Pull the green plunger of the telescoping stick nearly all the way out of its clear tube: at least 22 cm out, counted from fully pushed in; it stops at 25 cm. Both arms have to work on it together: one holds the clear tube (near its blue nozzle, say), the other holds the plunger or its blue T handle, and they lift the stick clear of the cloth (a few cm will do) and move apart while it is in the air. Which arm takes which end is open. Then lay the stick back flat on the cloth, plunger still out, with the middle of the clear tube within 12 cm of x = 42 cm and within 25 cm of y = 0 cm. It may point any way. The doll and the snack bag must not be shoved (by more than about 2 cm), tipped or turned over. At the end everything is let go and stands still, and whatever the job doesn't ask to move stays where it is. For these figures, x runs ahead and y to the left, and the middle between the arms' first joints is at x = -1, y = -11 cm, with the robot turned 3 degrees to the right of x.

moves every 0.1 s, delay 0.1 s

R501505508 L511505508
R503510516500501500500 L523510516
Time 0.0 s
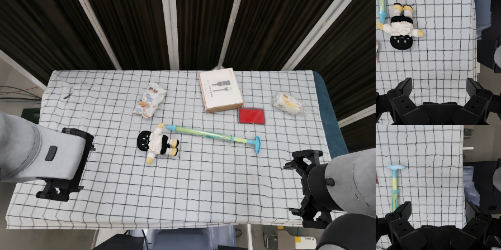C569 R559609250498600499491499400085e549525133 L437611263501600499489499401085e424525147

R504516523 L534515523500501500500
R505522528499502500500 L542520528
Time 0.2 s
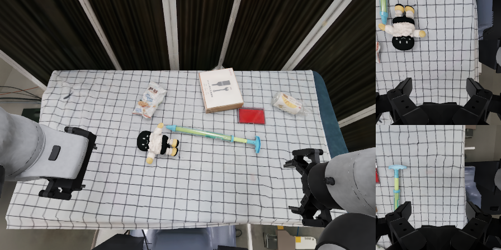C569 R559609252498600501491501400085e550525133 L439612265501600501488501401085e425524148

R505526531498502500500 L544524531
R506527532497503500500 L544525532497500499500
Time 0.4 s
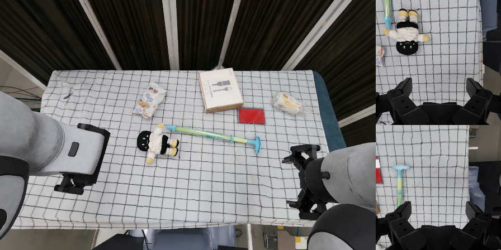C569 R559611255498600502491502400085e550524136 L444613268500600502487502401085e425523151

R507526533497503500500 L543526533497500499500
R507526533497504500500 L543526532497500499500
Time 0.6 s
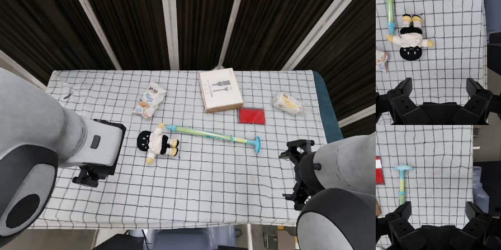C569 R560614258498600502491502400085e550522141 L450616271500600502486501401085e426520158

R507526533497504500500 L543526532497500498500
R508526533497504500500 L544526531497500498500
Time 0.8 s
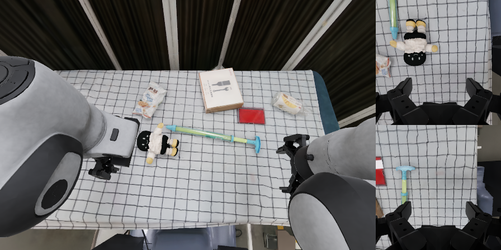C569 R560617262498600502490502401085e551520147 L455619275499600501485501401085e427519164

R508527532497503500495 L544526531498499498495
R508528532498503500495 L544527531498499498495
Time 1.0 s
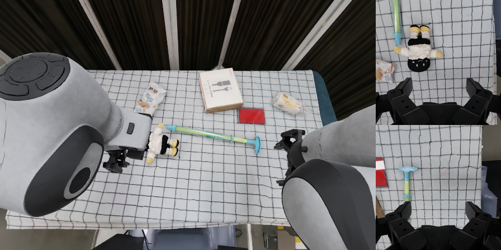C569 R561620266498600502489501401085e551519152 L461622279499600501484501401085e429518171

R508529532498503499494 L543528530498499498494
R508530532498504499500 L542529530
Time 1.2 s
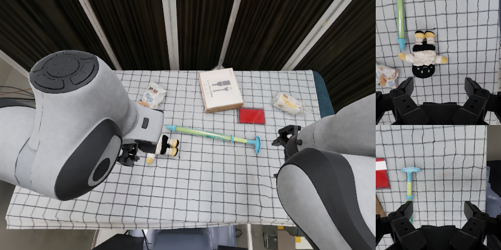C569 R561623270499600501488501401080e552518158 L466625283500600501484501401080e431517177

R508532531498504499500 L541530530498500499500
R508533531498504499500 L541531530
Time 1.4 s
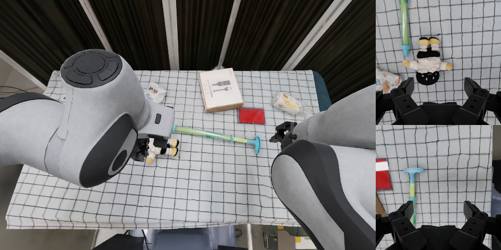C569 R562627274499600502487501401079e552517163 L472629286501600501484501401079e432517184

R508534531498503499500 L540533530
R508535530498503499500 L538534531
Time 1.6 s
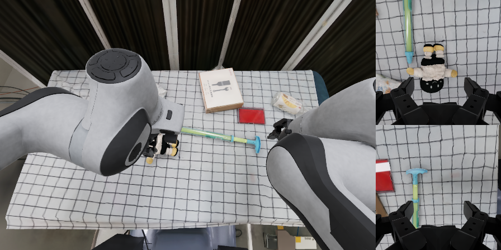C569 R563630277499600502486501401078e552517169 L478632290502600500483501401079e434518191

R508536530498503499500 L537536531499501501500
R508537530498503499500 L536537530
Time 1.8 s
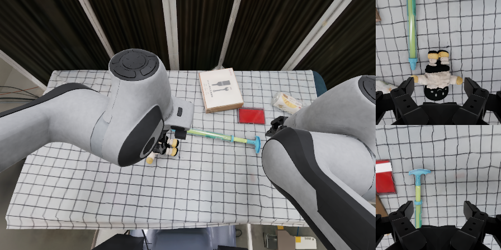C569 R563634281499600501485501401078e553517175 L483636293502600500483500401079e436519197

R508539529498503499500 L535538530
R508541529499503499500 L535539529
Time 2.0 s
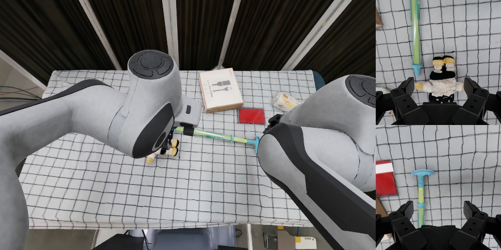C569 R564639284499600501485501401078e554518181 L488640296502600500482500402079e438521204

R508543528499503499494 L534541528500500501494
R508545527499503499494 L533542527500501501494
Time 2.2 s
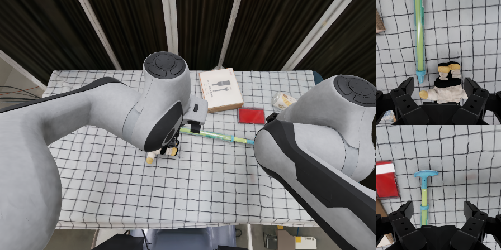C569 R564643287499600501484501401078e554519187 L492645300502600499482500402079e440523210

R507544524498503499493 L530542525500501501493
R507541521498502499500 L526539522
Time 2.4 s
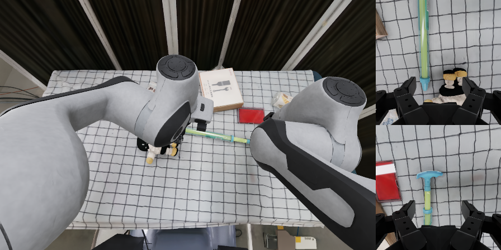C569 R565649290499600501483501401072e555520192 L497650302502600499481500402073e443526216

R506537518 L521535519
R506527514 L514526515
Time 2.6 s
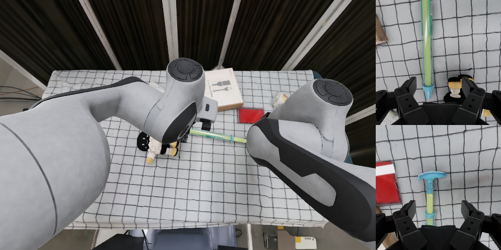C569 R565654293499600501482500402071e555522198 L500655305502600499480499402072e445529221

R506523512 L510522513
R506520510 L508519512
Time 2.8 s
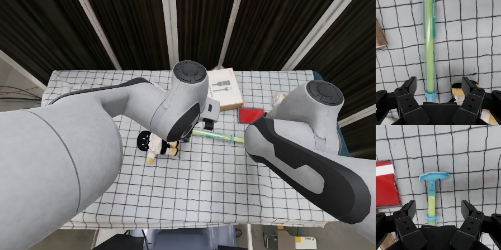C569 R565657294499600500482500402071e555524201 L502658306502600498480499402071e446531224

R505520509 L507518511
R505519508 L506518510
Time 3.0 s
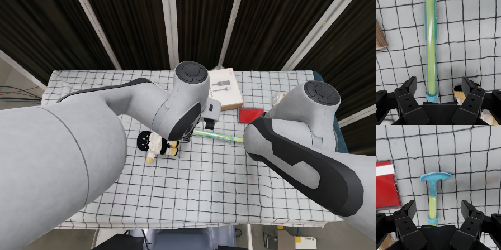C569 R566659295499600500482500402071e556524203 L503660307502600498480499402071e447532226

R505519508500502499500 L506518509
R505519508 L506518509
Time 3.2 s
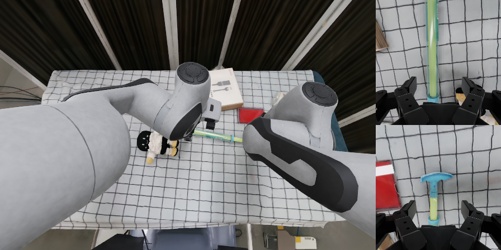C569 R566660295500600500482500402071e556525204 L504661307502600498480499402071e447533227

R505519508 L506517509
R505519508 L506517509
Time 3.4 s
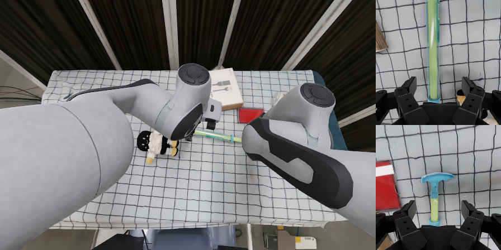C569 R566662296500600501482500402071e556526205 L504662308502600498480499402071e448534228

R505516507 L504515508
R504513506 L503512507
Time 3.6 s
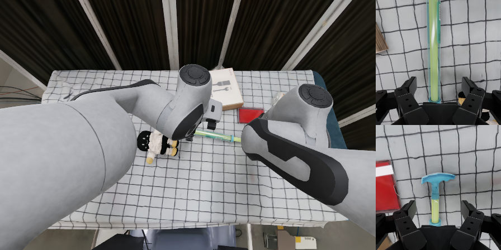C569 R566663296500600501482500402071e556526207 L505664308502600498480499402071e448535229

R504511505 L502510507
R504509505 L501508506
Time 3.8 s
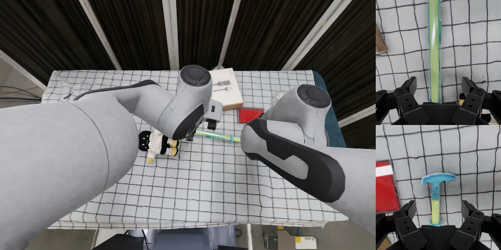C569 R566664297500600500482500402071e556526207 L505664308502600498480499402071e448536229

R504508504 L501508506
R504508504 L501508505
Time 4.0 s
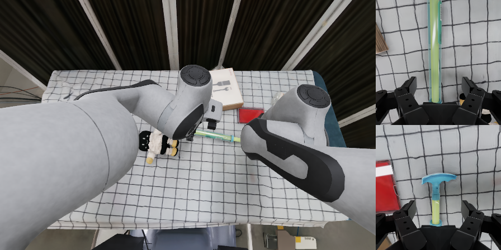C569 R566664297500600500481500402071e556527208 L505665308502600498480499402071e448536229

R504508504 L502508504
R504507503 L502506503
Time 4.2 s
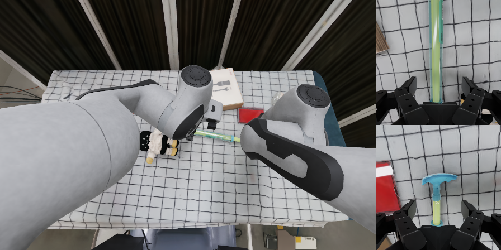C569 R566665297500600500481500402071e556527208 L505665309501600499481499402071e449536230

R502504502 L501503502
hold
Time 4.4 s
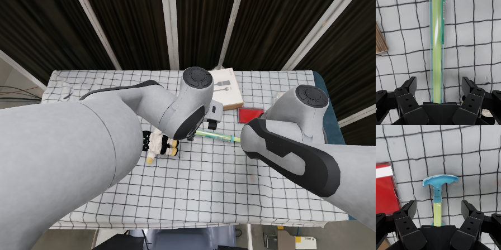C569 R567666298500600500480500402071e557528209 L506667309501600499481499402071e449537231

L499498501
R499497499 L499498500
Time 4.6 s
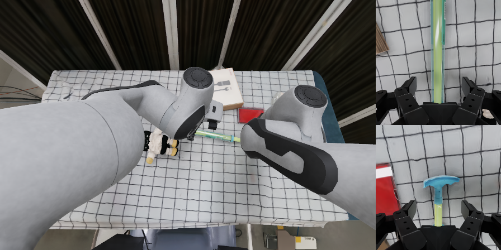C569 R567667298500600500480500402071e557528210 L506667310501600499481499402071e450537231

R499497499 L499498499
R499498498 L499499499
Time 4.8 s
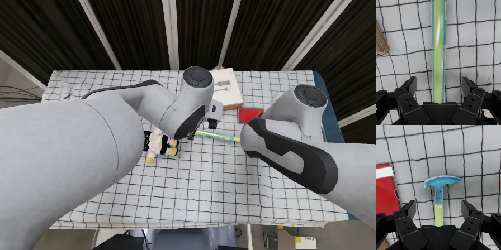C569 R567667298500600500480500402071e557528210 L506667310501600499481500402071e450537231

R499498498 L499499498
R499498498 L499499498
R499498498 L499499498
R499498498 L499499498
R499498498 L499499499
R499498498 L499499498
R500498498 L499499498
R500498498 L499499498
R500499498 L499499498
R500499497 L499499498
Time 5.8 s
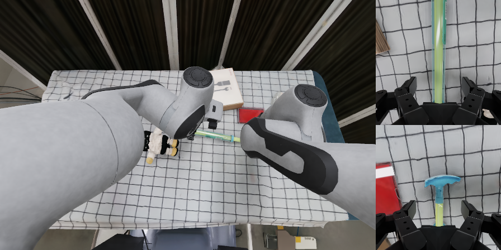C569 R567666298500600500481500402071e557528210 L506667310501600500481500402071e450537231

R500500497 L499499498
R500500497 L499499498
R500500497 L499499498
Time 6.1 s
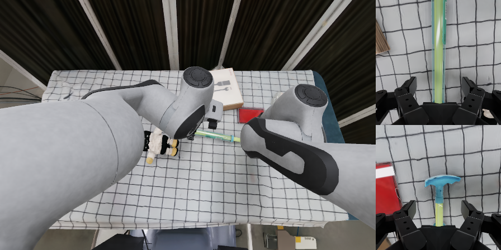C569 R567666298500600500481501402071e557528210 L506667310501600500481500402071e450537231

L499499498
L499499498
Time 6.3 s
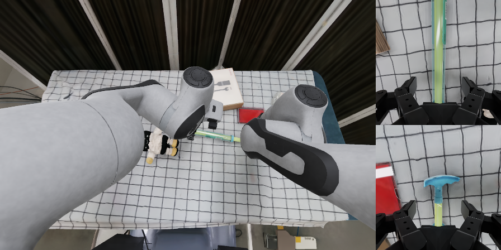C569 R567666298500600500481500402071e557528210 L506667310501600500481500402071e450537231

L499499499
L499498499
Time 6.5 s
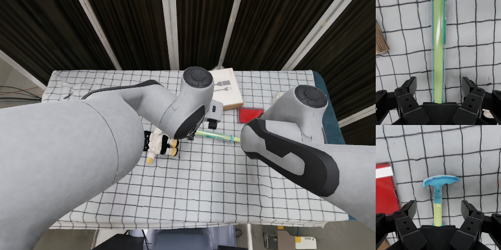C569 R567666298500600500481500402071e557528210 L506667310501600499481500402071e450537231

L499498499
hold
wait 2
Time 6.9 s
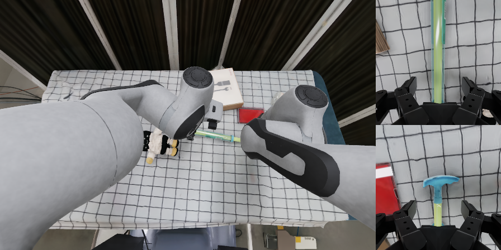C569 R567666297500600500481500402071e557528209 L506666310501600500481500402071e449537231

hold
hold
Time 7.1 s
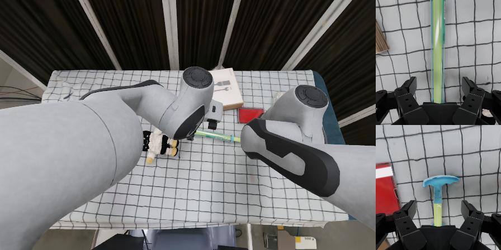C569 R567666297500600500481500402071e557528209 L506666310501600500481500402071e449537231

hold
R500513501 L502513501
R500526502 L503526502
R500535503 L503535502
R500541505 L504541504
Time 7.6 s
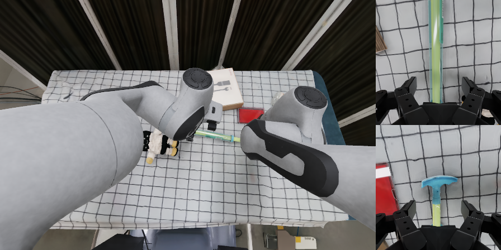C569 R567667297500600500481500402071e557528210 L505668309500600499481499402071e450537231

R501538507 L505538506
R501531508 L505532507
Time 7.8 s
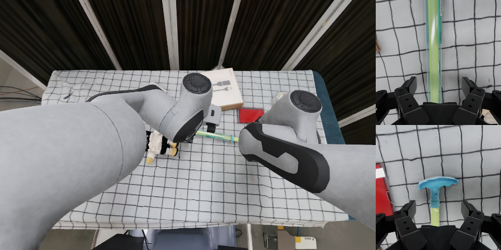C569 R567672296500600499481499402071e557530213 L505672308500600499480499402071e450539233

R501521509 L505521508
R501513511 L506513510
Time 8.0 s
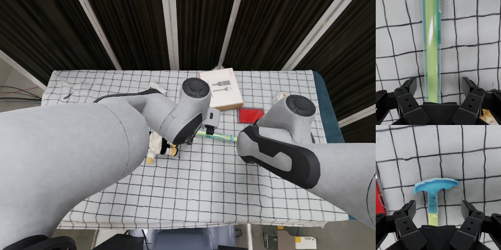C569 R567676295500600499481499402071e557531215 L505676308500600498480498402071e451541234

R501508511 L506508510
R501506512 L506507510
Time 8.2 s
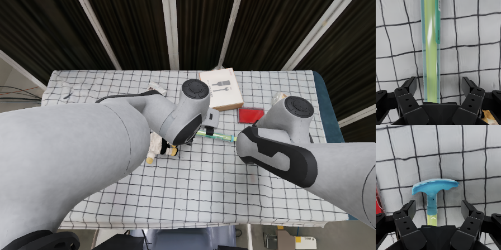C569 R567677295500600499481499402071e557532216 L505677307500600498480498402071e451541235

R501507511 L506507510
R501507511 L506507510
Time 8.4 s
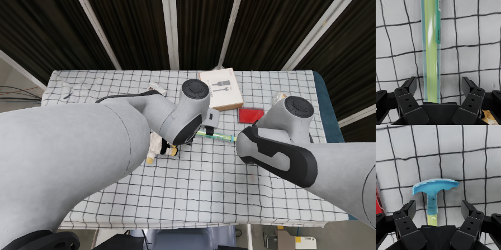C569 R567677295500600499481499402071e557532216 L505677308501600498480498402071e451541235

R501507510 L506507509
R500507507 L505507508
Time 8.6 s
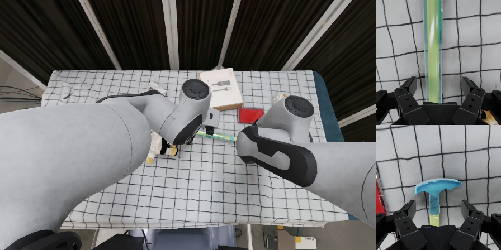C569 R567677297500600500481500402071e557532217 L505677308501600499481499402071e451541235

R500505505500500501460 L504506505500500500460
R500503502500500501460 L502504503500500500460
